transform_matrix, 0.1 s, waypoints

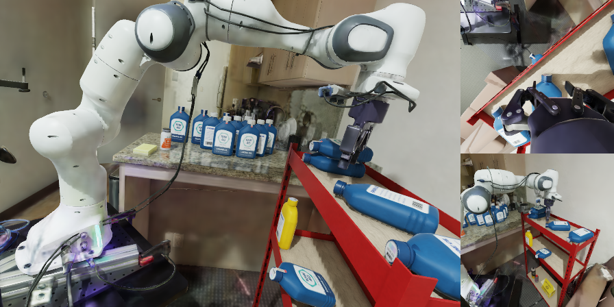R 422 -541 204, 0 6 -100, 100 -2 0, 73. Camera -196 -661 342, 75 61 -27, 66 -74 15
matrix: 0.022 1.000 0.001 0.422 0.998 -0.022 0.060 -0.541 0.060 0.000 -0.998 0.204; gripper: 0.073

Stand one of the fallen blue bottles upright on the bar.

matrix: 0.015 1.000 0.001 0.421 0.998 -0.015 0.053 -0.538 0.053 0.001 -0.999 0.169
